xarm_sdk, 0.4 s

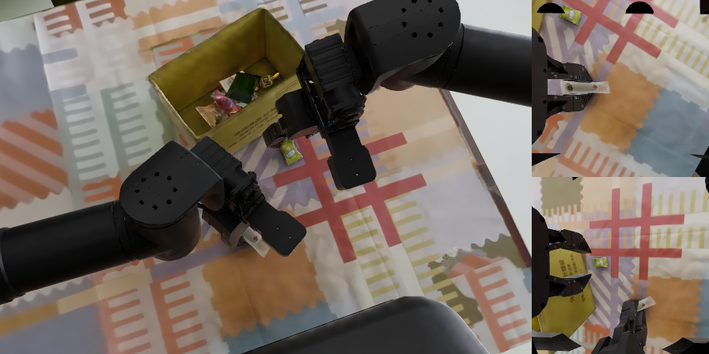R 404 -133 84, 17 5 -98, -4 100 5, 48. L 283 -5 15, -8 -4 -100, -50 87 0, 23. Camera 151 2 793, 27 -9 -96, -33 -94 0
right.set_servo_cartesian([403.7, -132.8, 83.9, 177.2, 10.1, -178.4])
right.set_gripper_position(378)
left.set_servo_cartesian([282.8, -4.6, 14.9, 179.9, -4.9, -150.0])
left.set_gripper_position(180)

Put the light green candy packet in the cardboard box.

right.set_servo_cartesian([398.2, -133.0, 50.4, 180.0, 9.8, -172.3])
left.set_servo_cartesian([282.0, -4.5, 35.0, 179.9, -5.0, -150.0])
left.set_gripper_position(160)
